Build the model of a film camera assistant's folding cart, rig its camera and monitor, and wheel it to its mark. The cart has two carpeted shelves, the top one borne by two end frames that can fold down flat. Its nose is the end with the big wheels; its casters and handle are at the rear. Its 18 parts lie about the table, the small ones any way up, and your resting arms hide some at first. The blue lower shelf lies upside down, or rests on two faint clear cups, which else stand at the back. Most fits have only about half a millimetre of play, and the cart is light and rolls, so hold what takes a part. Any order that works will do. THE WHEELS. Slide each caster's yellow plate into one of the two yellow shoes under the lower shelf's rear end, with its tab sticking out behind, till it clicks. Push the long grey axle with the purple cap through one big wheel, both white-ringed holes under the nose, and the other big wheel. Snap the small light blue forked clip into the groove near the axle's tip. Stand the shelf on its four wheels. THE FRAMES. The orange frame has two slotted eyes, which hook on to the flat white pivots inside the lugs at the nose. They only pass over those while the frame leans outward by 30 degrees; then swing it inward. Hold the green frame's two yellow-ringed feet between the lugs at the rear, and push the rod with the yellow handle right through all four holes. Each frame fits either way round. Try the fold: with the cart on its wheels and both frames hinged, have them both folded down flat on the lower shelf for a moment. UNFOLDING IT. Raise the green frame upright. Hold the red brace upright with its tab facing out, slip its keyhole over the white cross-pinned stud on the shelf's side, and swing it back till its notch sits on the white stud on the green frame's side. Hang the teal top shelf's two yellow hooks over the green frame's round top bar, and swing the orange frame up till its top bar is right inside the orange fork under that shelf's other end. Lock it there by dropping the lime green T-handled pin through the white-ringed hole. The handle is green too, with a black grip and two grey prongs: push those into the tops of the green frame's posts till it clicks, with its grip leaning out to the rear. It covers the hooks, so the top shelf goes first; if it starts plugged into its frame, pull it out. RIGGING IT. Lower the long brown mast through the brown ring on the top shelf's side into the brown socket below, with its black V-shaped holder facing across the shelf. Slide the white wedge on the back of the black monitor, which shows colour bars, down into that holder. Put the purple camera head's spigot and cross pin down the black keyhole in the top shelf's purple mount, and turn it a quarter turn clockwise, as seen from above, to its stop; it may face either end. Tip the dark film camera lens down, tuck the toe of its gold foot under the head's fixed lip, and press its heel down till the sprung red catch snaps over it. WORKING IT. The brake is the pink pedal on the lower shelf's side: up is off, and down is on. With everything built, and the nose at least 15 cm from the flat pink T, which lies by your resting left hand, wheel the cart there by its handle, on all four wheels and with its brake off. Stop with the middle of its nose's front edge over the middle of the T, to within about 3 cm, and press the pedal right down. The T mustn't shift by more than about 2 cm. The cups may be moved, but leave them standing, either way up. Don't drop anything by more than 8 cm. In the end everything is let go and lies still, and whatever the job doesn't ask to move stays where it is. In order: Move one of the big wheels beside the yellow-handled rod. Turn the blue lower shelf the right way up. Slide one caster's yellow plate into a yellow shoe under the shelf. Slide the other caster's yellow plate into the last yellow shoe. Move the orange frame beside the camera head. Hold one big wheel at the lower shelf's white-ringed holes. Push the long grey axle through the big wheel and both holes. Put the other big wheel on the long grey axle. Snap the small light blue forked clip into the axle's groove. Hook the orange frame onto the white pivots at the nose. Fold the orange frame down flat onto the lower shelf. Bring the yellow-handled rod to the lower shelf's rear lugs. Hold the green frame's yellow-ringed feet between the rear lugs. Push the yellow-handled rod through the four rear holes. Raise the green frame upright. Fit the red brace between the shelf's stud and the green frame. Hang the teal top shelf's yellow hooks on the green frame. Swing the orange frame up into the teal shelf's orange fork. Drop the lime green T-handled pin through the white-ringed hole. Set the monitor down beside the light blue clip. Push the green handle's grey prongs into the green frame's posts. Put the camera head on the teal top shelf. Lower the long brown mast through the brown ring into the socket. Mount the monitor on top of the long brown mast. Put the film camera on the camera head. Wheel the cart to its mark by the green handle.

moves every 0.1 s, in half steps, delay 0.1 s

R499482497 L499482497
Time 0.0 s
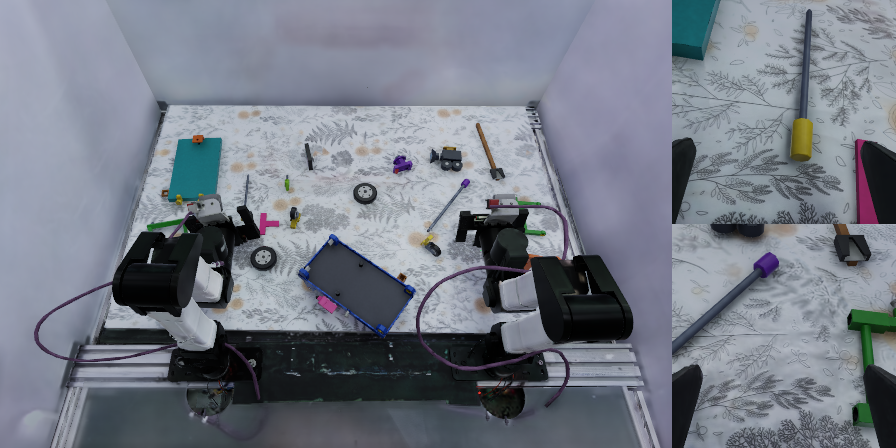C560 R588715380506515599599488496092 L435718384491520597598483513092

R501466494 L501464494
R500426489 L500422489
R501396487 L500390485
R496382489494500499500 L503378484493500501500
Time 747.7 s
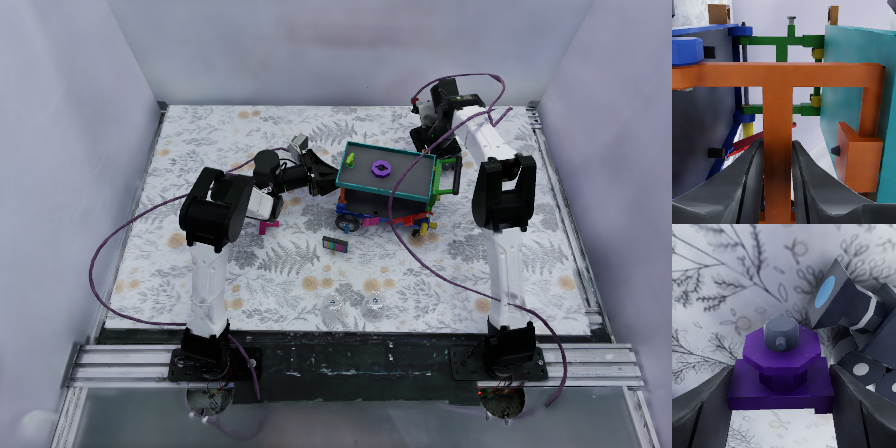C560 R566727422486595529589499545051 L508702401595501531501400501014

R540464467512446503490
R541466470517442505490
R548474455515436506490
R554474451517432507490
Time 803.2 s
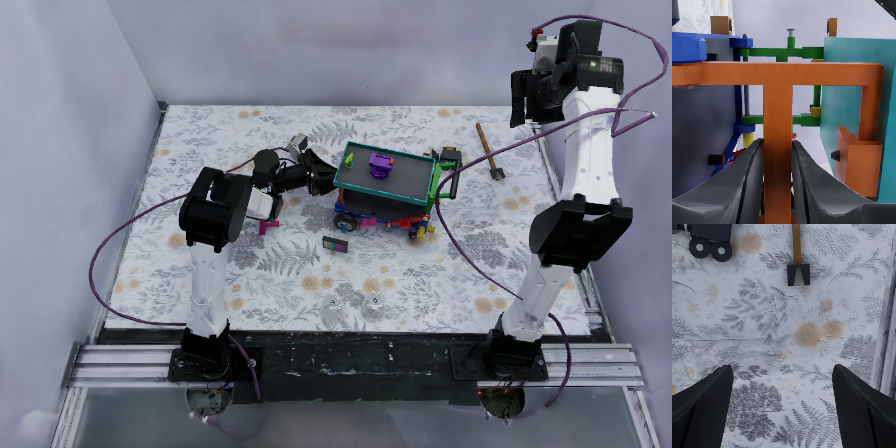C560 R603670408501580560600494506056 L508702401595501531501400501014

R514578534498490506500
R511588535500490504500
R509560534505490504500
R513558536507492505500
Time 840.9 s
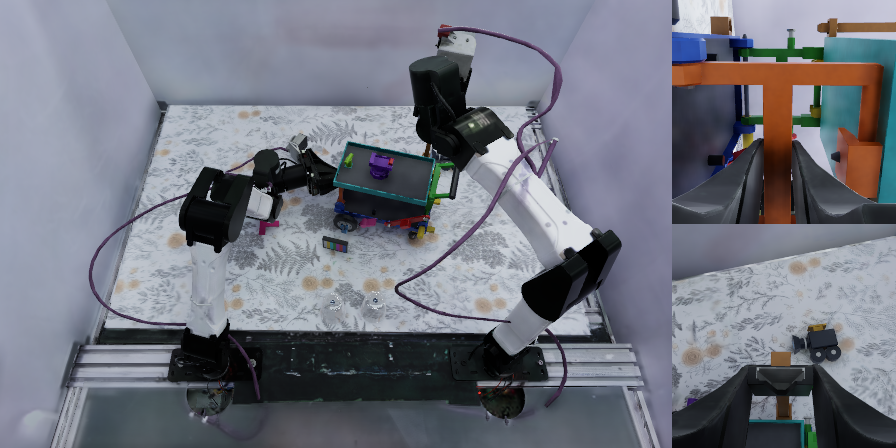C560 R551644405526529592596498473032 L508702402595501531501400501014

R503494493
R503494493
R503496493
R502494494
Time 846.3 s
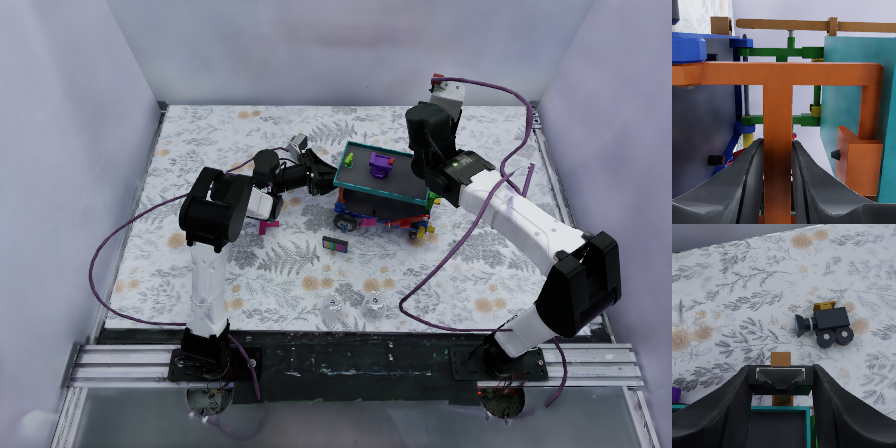C560 R552665404526527593596499473032 L508702402595501531501400501014

R500526500
R498530499
R498536499
R498538499
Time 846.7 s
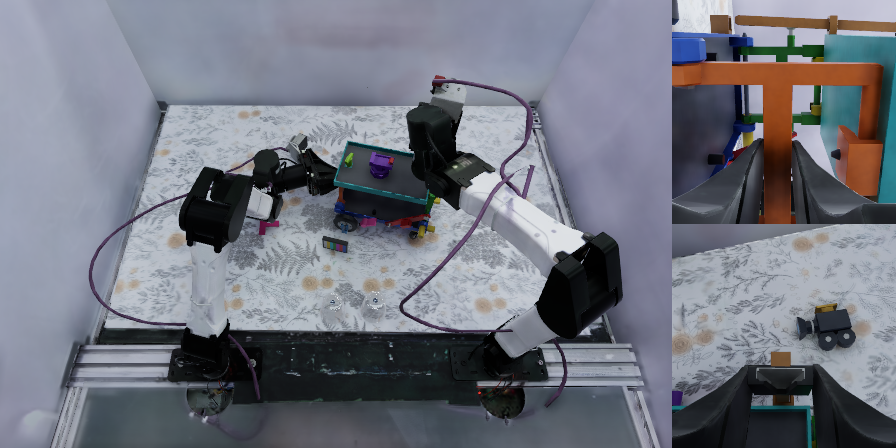C560 R552666404526526593596501473032 L508702402595501531501400501014

R500540500
R500540500
R501536498
R498536499494498498490
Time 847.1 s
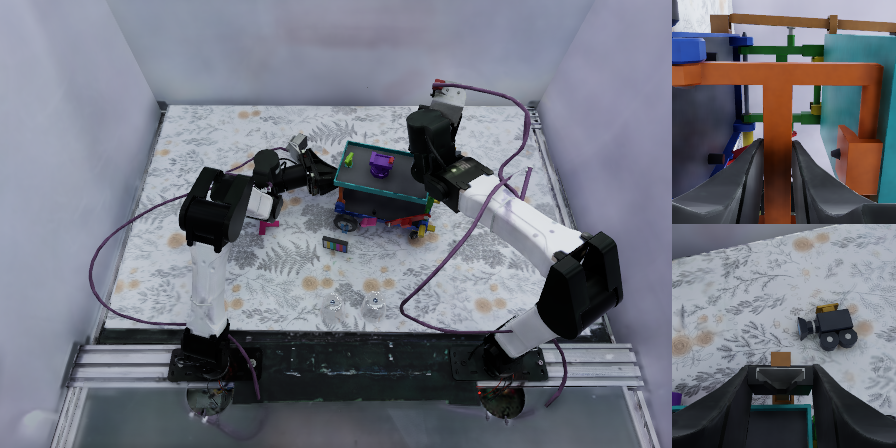C560 R552667404526525593596502473032 L508702402595501532501400501014

R498536499493498497490
R498536499491498496490
R498536499491498496490
R496536498491498496490
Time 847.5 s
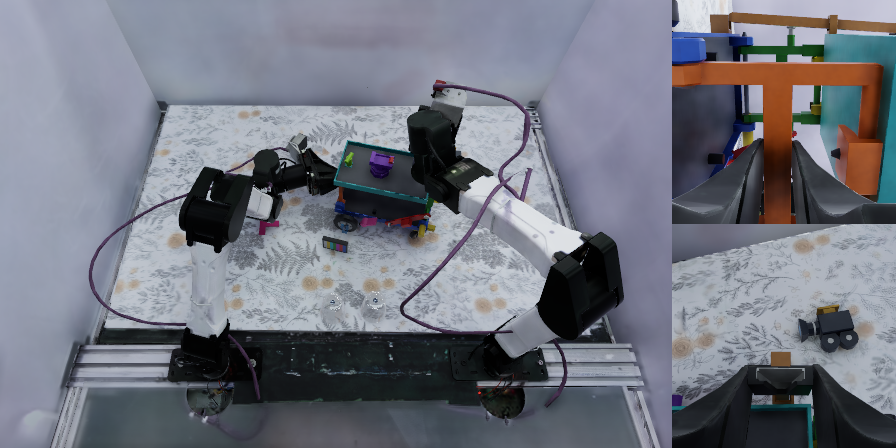C560 R552667404526524593596502473032 L508702402595501532501400501014

R496536498491498496490
R496534498491498496490
R499534497491498496490
R499534497489496495490
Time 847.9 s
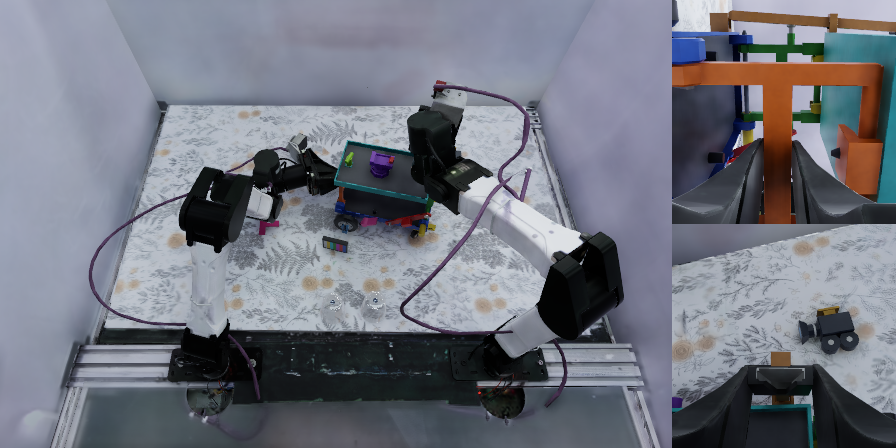C560 R552667404527523593596503472032 L508702402595501532501400501014

R497532497489496495490
R497532497489496495490
R495532496490496493490
R497532497490496493490
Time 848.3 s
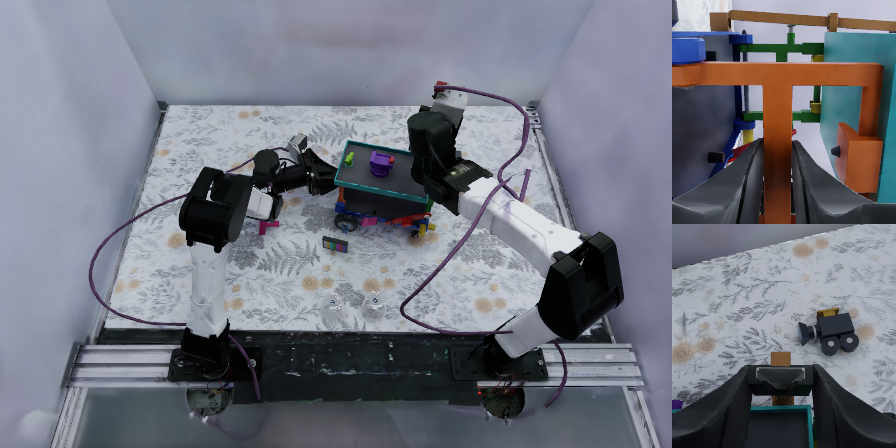C560 R552667404527523594596504471032 L508702402595501532501400501014

R497530497489496495490
R498530495487496494490
R498530495487496494490
R496532494487496494490
R498530495487496494490
R498530495487496494490
R498522495487496494490
R495512496489496495490
R495502496489496495490
R497494497489496495490
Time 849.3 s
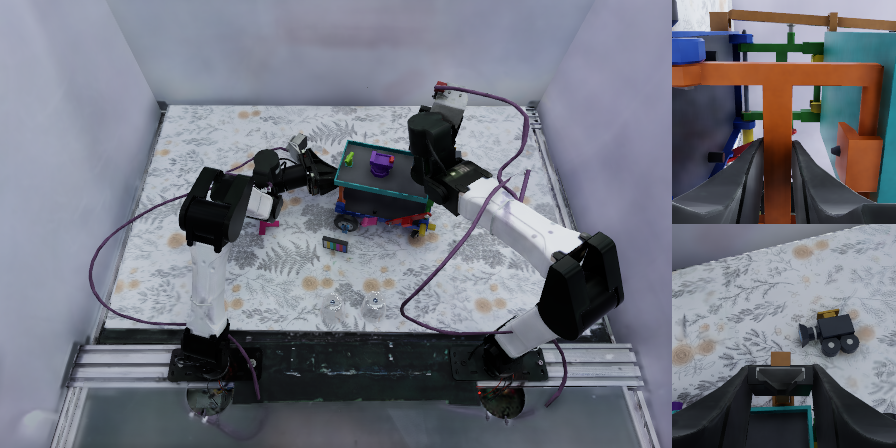C560 R552667404527523594596504471032 L508702402595501532501400501014

R497486497489496495490
R498478495491496496490
R498480495493498495490
R500480496
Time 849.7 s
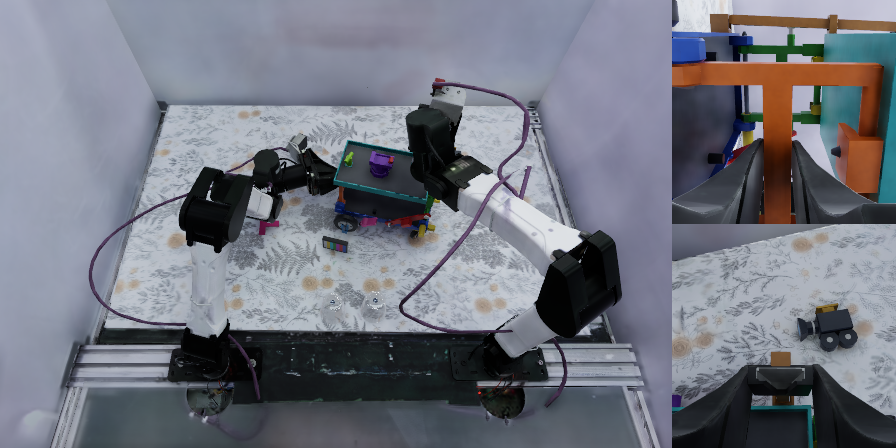C560 R552669404526529592596500473032 L508702401595501531501400501014

R501468498
R503452499508500501490
R504452500508500501490
R504452500508500501490
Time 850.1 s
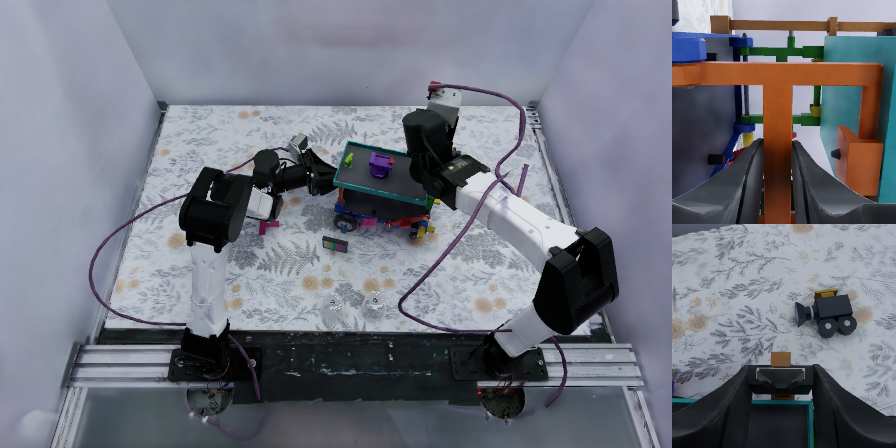C560 R551671404525531592596498474032 L508702401595501531501400501014

R504452500510502502490
R504454500511502500490
R506454502513502501490
R506456502513502501490
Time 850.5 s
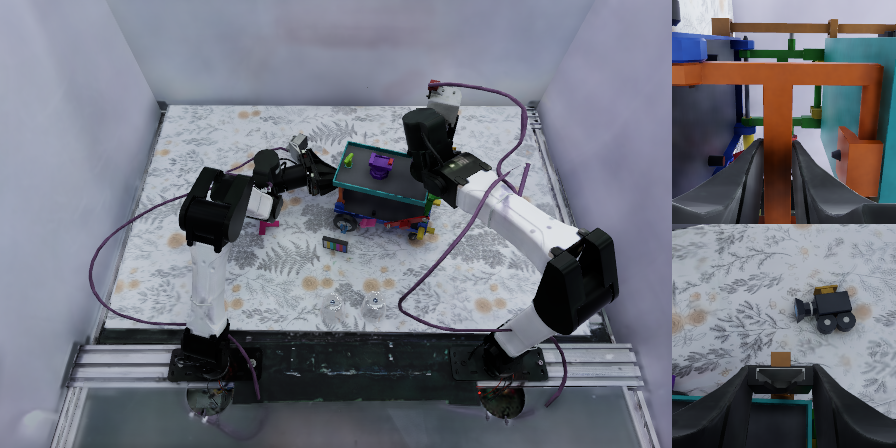C560 R551671403525532591597498474032 L508702401595501531501400501014

R506460502513502501490
R506464502512504503490
R505472504510504502490
R502484505507504503490
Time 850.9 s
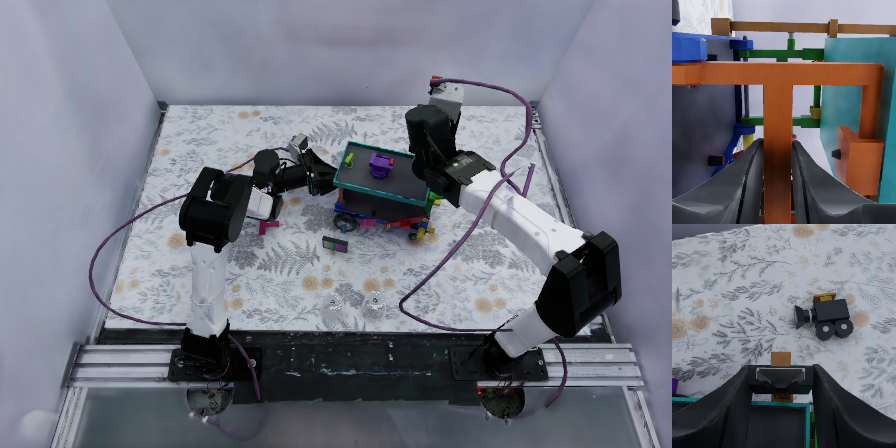C560 R552666403524529592597498475032 L508702401595501531501400501014

R501498507506504502490
R502500505506504502490
R502502505504504502490
R500504504
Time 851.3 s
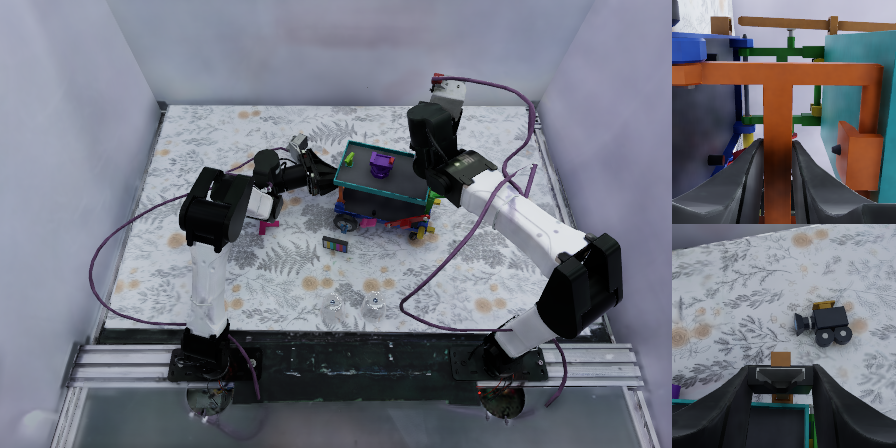C560 R552665403525528593597499474032 L508702402595501531501400501014

R498508504
R499510502
R499510502
R499510502
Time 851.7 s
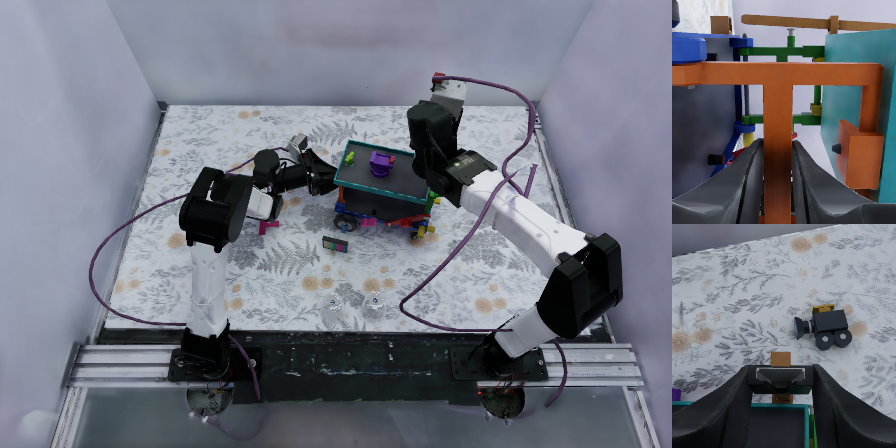C560 R552664403526527593596499474032 L508702402595501531501400501014

R499510502
R499510502
R499510502
R498512504497500503490
R500514504493500501490
R499514506490500502490
R498512506489498504490
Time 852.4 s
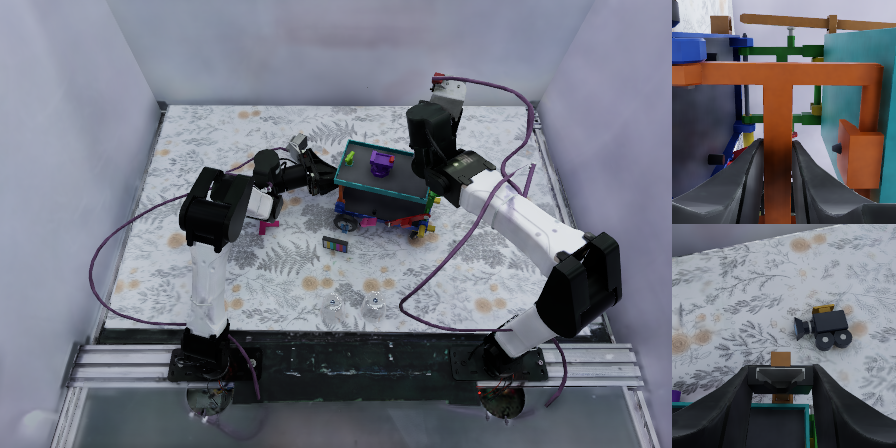C560 R552665404526527593596499473032 L508702402595501532501400501014

R498506504489498504490
R499498502492496503490
R498496499494496504490
R498496499494494504490
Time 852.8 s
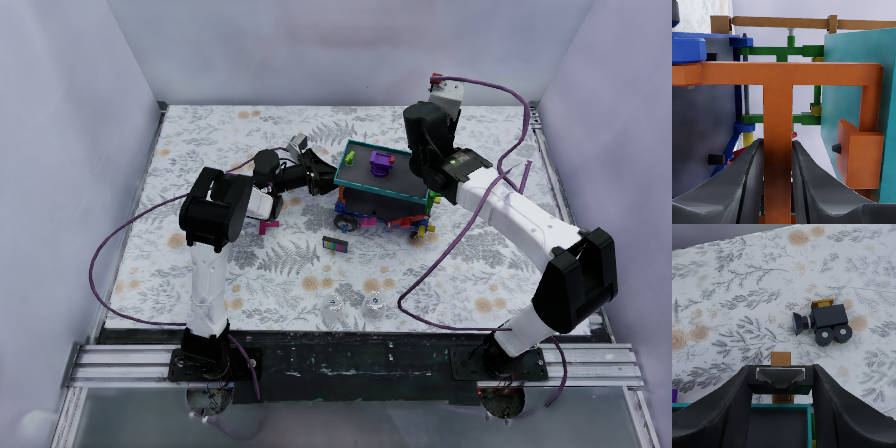C560 R552667404527529592596499472032 L508702402595501532501400501014

R498496499494494504490
R498496499495496502490
R496498498
R494500498
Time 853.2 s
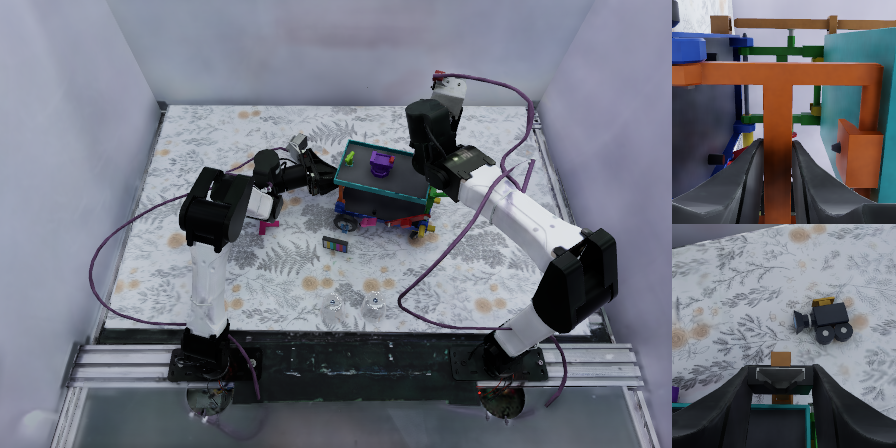C560 R552666405526531591596500472032 L508702402595501532501400501014

R494504498
R494506498
R496506498
R496504500
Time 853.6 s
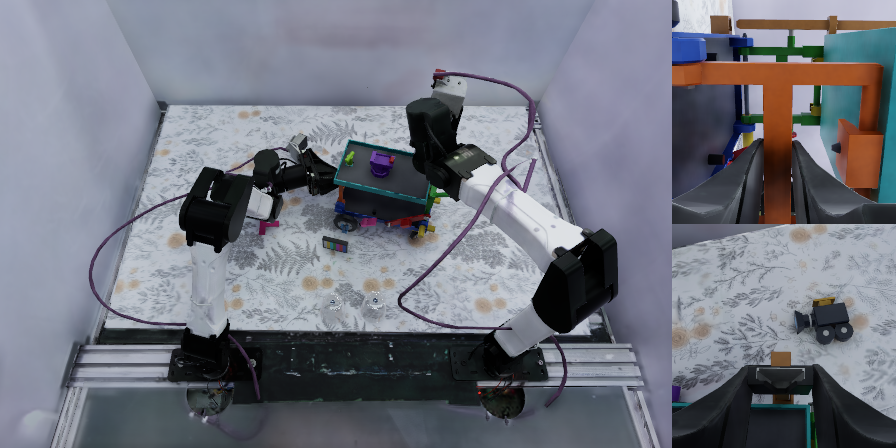C560 R552666405526531591596499473032 L508702402595501532501400501014

R496506498
R496510498
R496514498
R498518499
R498522499
R498528499
R498532499
R498536499
R500534500
R500532500
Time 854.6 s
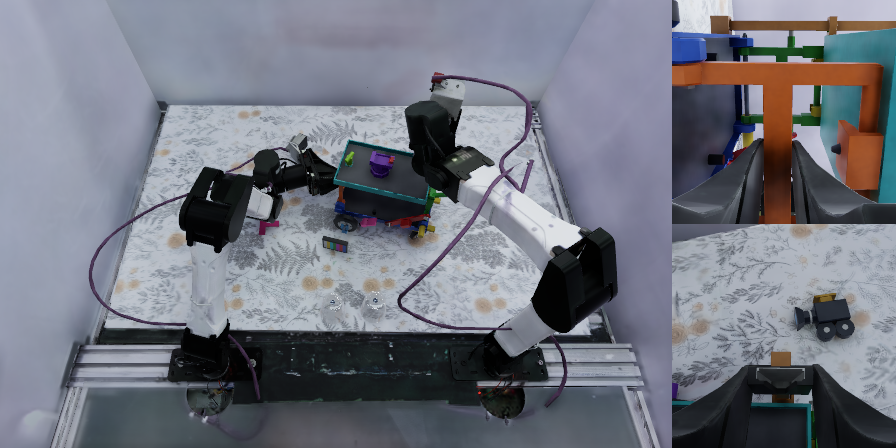C560 R552668405526532591596499473032 L508702402595501532501400501014

R500532500
R501528498
R499524497
R501518498
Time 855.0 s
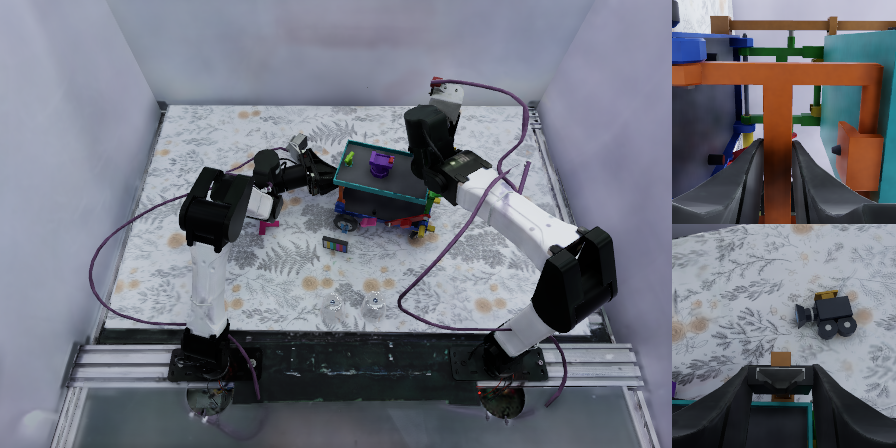C560 R552670405526532591596499473032 L508702402595501532501400501014

R501516498
R501516498
R501516498
R501514498
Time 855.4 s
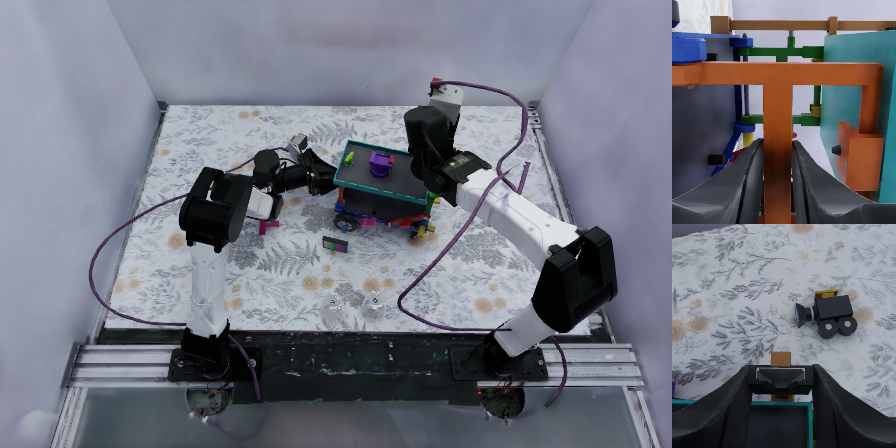C560 R552671405526531591596499473032 L508702402595501532501400501014

R503510499
R501508498
R501510498
R499508497
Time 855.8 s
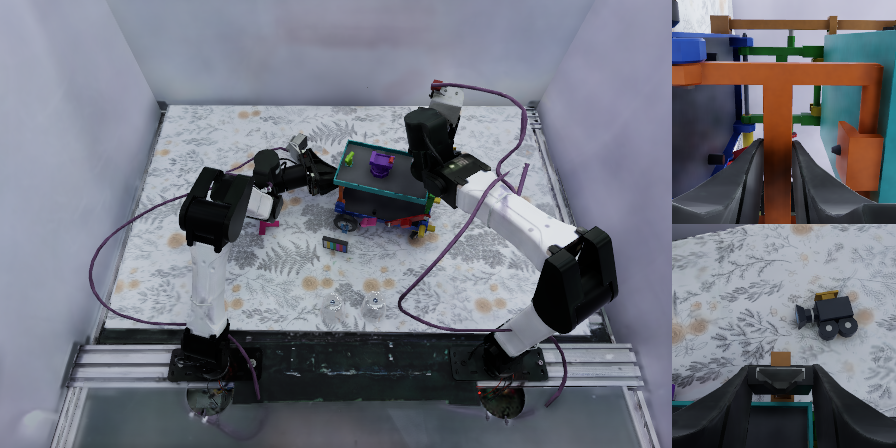C560 R552671405526530592596500473032 L508702402595501532501400501014

R501508498
R499508497
R501508498
R499508497
R501508498
R501508498
R501508498498498499516
R501508498498498499516
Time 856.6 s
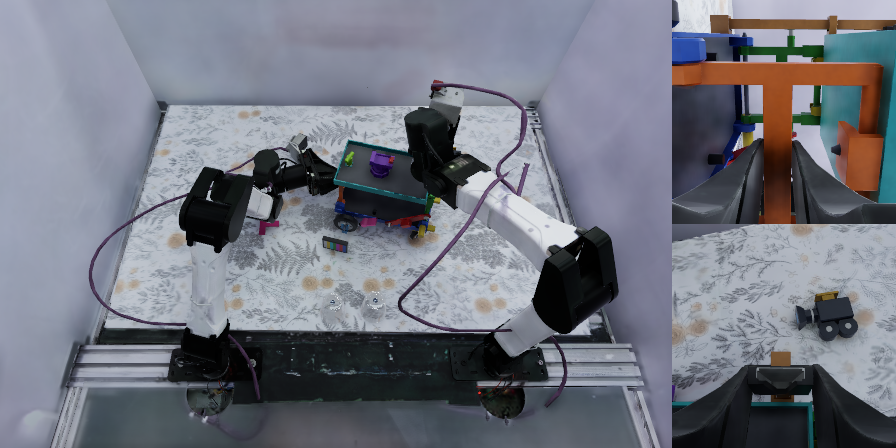C560 R552671405526530592596500473032 L508702402595501532501400501014

R501506498498500499515
R501490503
R500476504506502502500
R502474505506502502500
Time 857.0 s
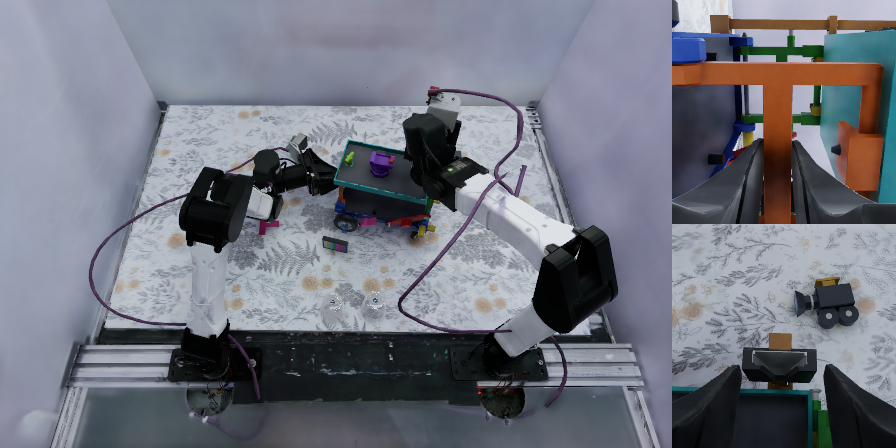C560 R552676404525534591597498475047 L508702402595501532501400501014

R500474504506502502500
R497468497506502502500
R496464489506502502500
R497464477
R495462465
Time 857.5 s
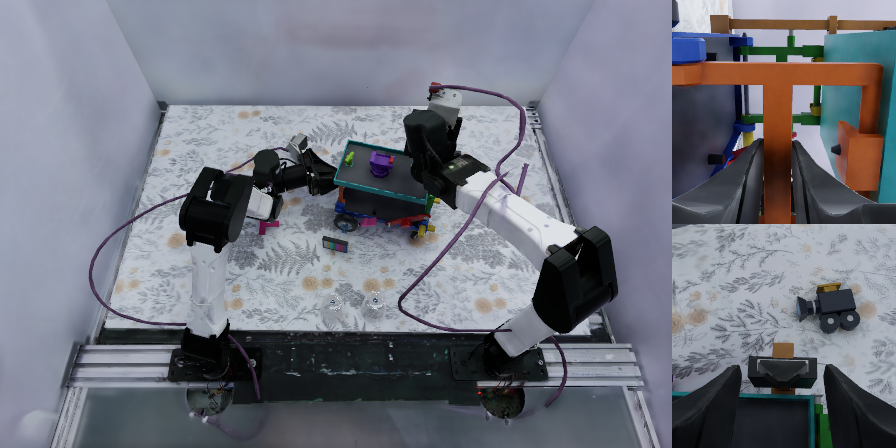C560 R552673404525533591597499474047 L508702402595501532501400501014

R492454457
R493446456506502502500
R500454465506504502500
R506468476504504500500
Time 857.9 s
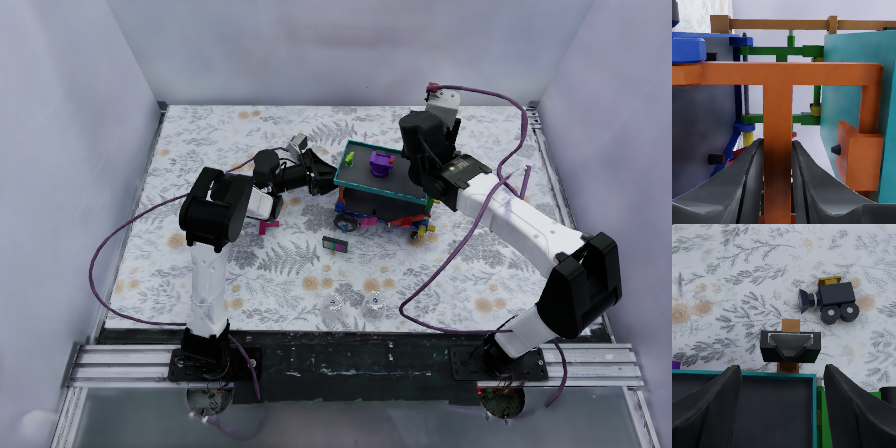C560 R549669399524533591597499475047 L508702402595501532501400501014

R508480486
R507486490
R504484491
R504484491
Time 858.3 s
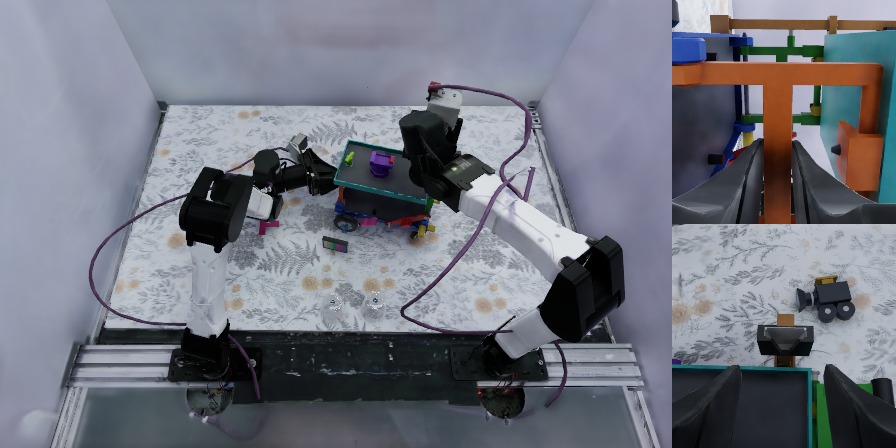C560 R550668398525533591597498474047 L508702402595501532501400501014

R503484493
R502484494
R501488498
R500494500
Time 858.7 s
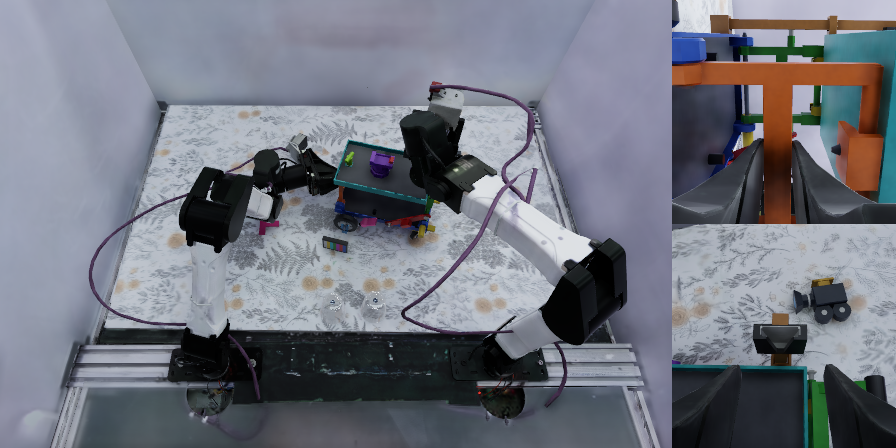C560 R550666397526532591596499473047 L508702402595501532501400501014

hold
R500506500
R498506499
R498504499
R498504499
R500504500
R500504500
R500504500
R500504500
R489502484497500501540
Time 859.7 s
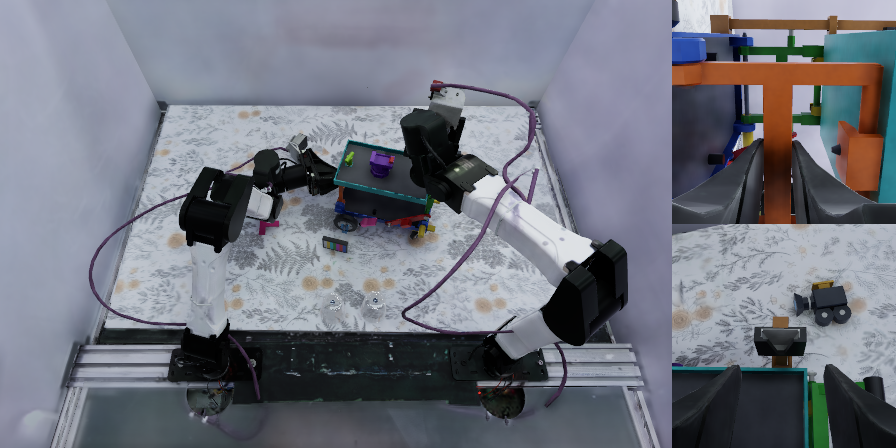C560 R550666397526531591596499473047 L508702402595501532501400501014

R479500467497500501540
R466496444495500502530
R459488428494502504500
R462480421496506505500
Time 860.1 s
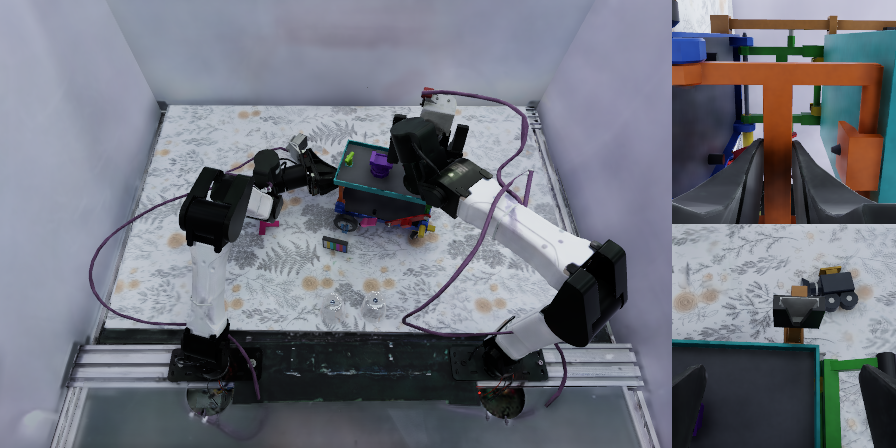C560 R544667391523534591597498476087 L508702402595501532501400501014

R462488422496508505500
R463504425493510501500
R461516429491510500500
R476520450492512499500
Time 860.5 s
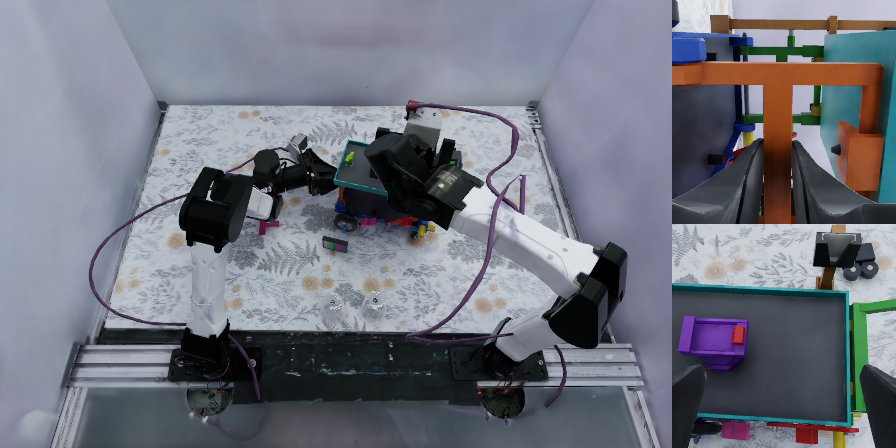C560 R534663379520537591598502478087 L508702402595501532501400501014

R470538459491512496500
R467546462491512496500
R451548457491510496500
R462540466493508497500
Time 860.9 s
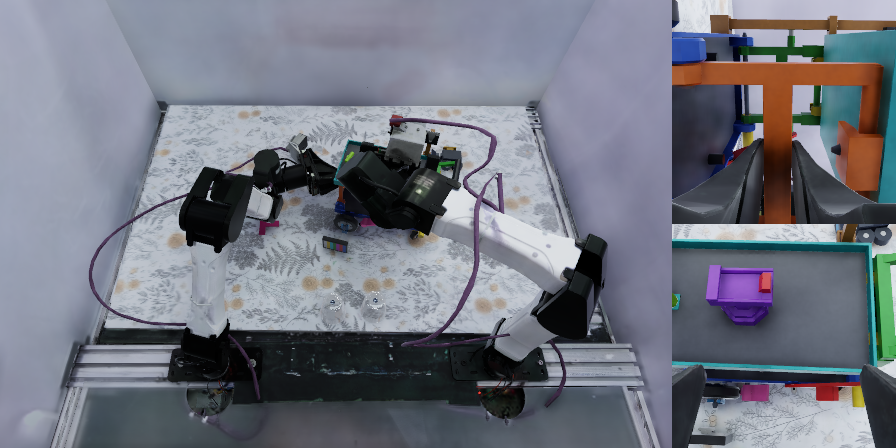C560 R526668372520541589597502477087 L508702402595501532501400501014

R465544470493510495500
R465546474495510496500
R451552472494508498500
R462546477495506496500
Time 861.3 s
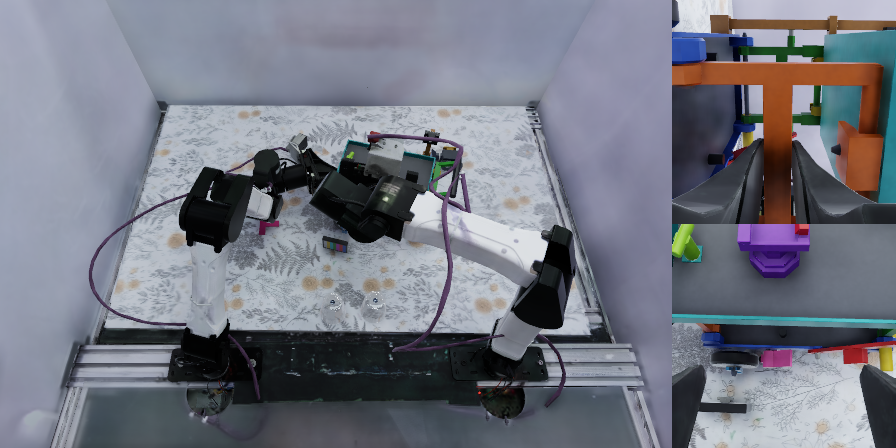C560 R517674367521545587597502476087 L508702402595501532501400501014

R468554479495506496500
R468556484497508497500
R458566482496506498500
R454582485495504496500
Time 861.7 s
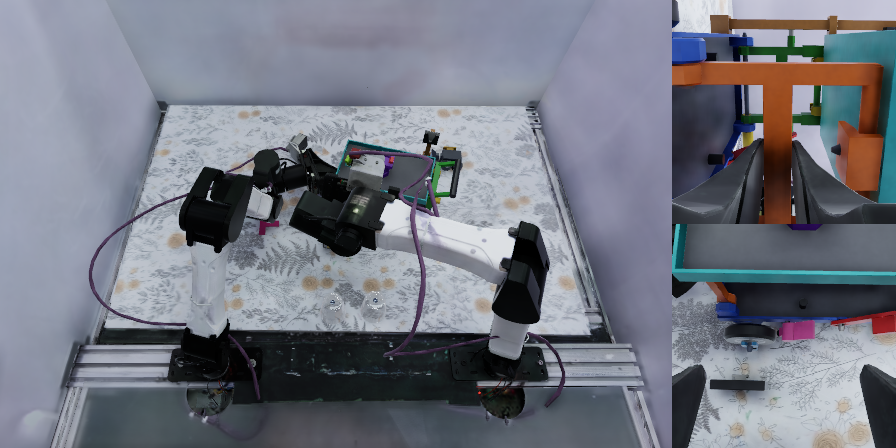C560 R510682363522547585597502474087 L508702402595501532501400501014

R460590487495504496500
R466588492496504498500
R471594496
R473604497
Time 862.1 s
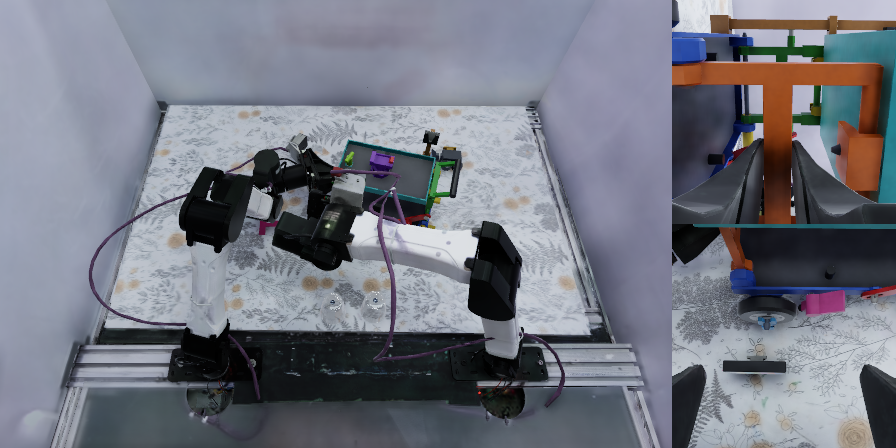C560 R504693362522548585596501474087 L508702402595501532501400501014

R479606498495502496500
R480606500495502496500
R485596500
R489586500
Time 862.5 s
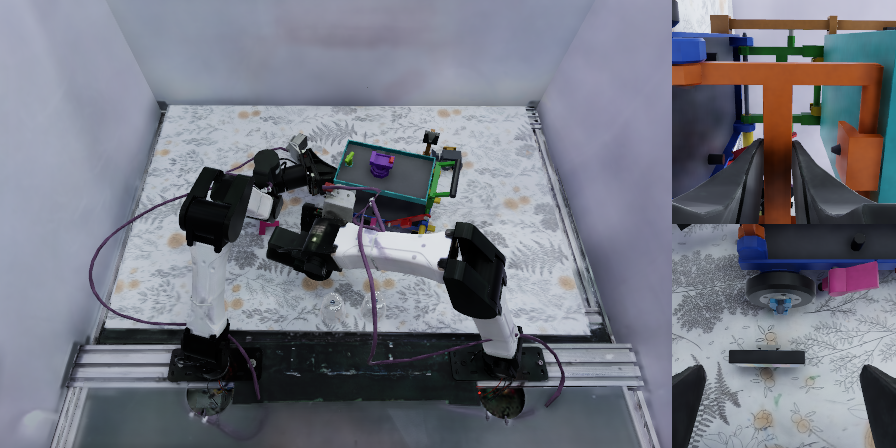C560 R500705362523549584596501473087 L508702402595501532501400501014

R492576499
R494566498
R497560497495500496500
R502556494496500494500
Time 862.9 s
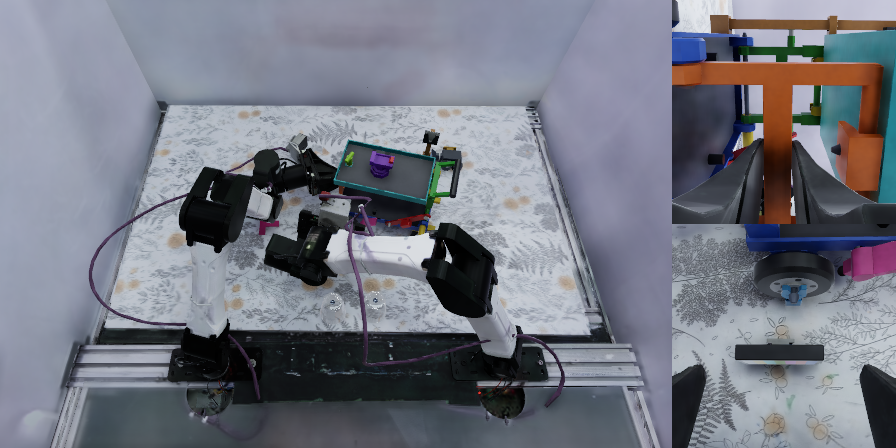C560 R498711363522549584596502473087 L508702402595501532501400501014

R504554495494500493500
R505552493494500493500
R507552494495502491500
R509552495495502491500
